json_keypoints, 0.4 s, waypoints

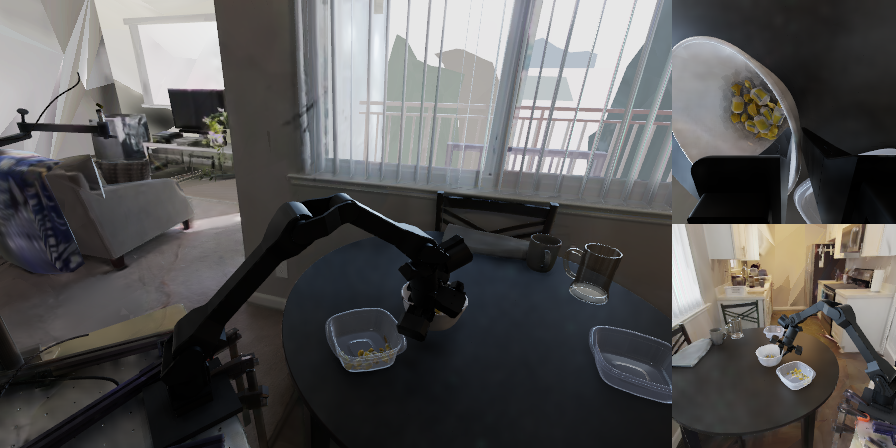R 515 -84 81, 35 14 -93, -85 -38 -38, 6. Camera -36 -511 617, 52 75 -41, 83 -56 0
{"arm": {"points": [473.3, -101.2, 192.2, 526.3, -78.8, 86.1, 504.0, -88.7, 76.1]}}

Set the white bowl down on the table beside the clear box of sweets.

{"arm": {"points": [473.8, -98.1, 191.8, 524.3, -76.9, 84.5, 507.4, -84.5, 76.9]}}
